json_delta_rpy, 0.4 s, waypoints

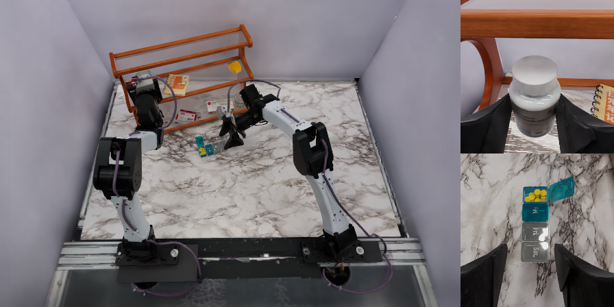R 406 55 65, -26 84 -48, 96 29 0, 58. L 549 345 211, 93 34 11, 35 -94 -2, 50. Camera -155 47 962, 49 -2 -87, -1 -100 1

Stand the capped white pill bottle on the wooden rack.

{"right": {"position": {"x": 1.0, "y": 0.4, "z": 2.9}, "rotation": {"roll": -0.6, "pitch": -0.3, "yaw": 0.0}}, "left": {"position": {"x": 8.0, "y": -1.7, "z": -4.5}, "rotation": {"roll": -0.1, "pitch": -0.2, "yaw": -2.0}, "grip": 0.39}}
